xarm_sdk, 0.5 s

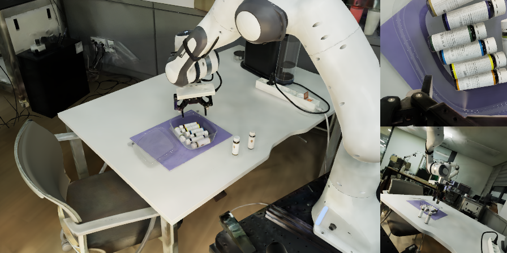R 638 52 89, -1 -10 -99, 47 88 -9, 85. Camera -307 679 836, 69 -44 -58, -54 -84 0
arm.set_servo_cartesian([638.2, 52.4, 88.6, -174.7, 2.4, 152.3])
arm.set_gripper_position(819)

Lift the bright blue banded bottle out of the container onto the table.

arm.set_servo_cartesian([625.1, 53.3, 71.7, -179.9, 0.0, 169.0])
arm.set_gripper_position(825)
